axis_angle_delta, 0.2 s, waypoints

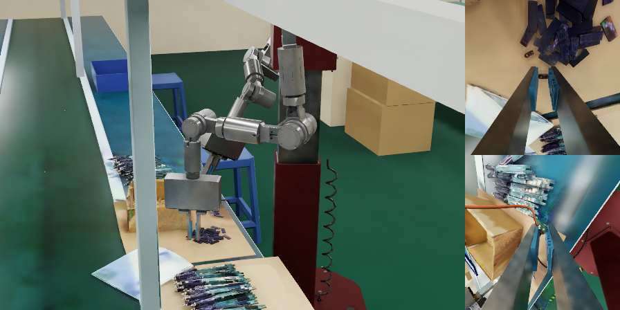R 264 -15 62, 43 22 -87, -70 -53 -48, 8. L 275 342 35, 0 0 -100, -99 12 0, 13. Base. Camera 131 1939 845, 2 -94 -34, -100 -3 0

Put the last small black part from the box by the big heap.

right position: 0.2 0.8 -0.1; rotation: 0.01 0.04 1.00 3.9; gripper: 0.2
left position: 0.0 0.0 -0.5; rotation: 0.95 0.29 0.13 0.1; gripper: 0.7
base: 0.0 0.0 0.0
